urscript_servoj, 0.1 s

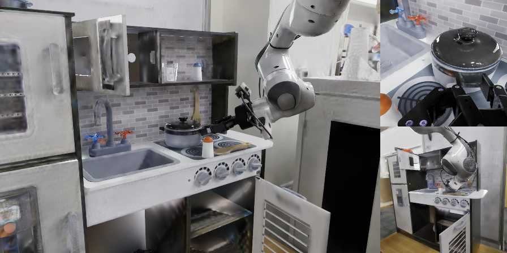R joints -13 47 -9 -92 100 120 45, 776 -110 52, 69 62 -38, 67 -75 -1, 33. Camera -2 473 273, 81 -55 -21, -56 -83 0
servoj([-0.2323, 0.8274, -0.1640, -1.6004, 1.7414, 2.0934, 0.7939])
rq_move(160)

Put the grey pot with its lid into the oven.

servoj([-0.2350, 0.7465, -0.1809, -1.6646, 1.7144, 2.0779, 0.8129])
rq_move(254)
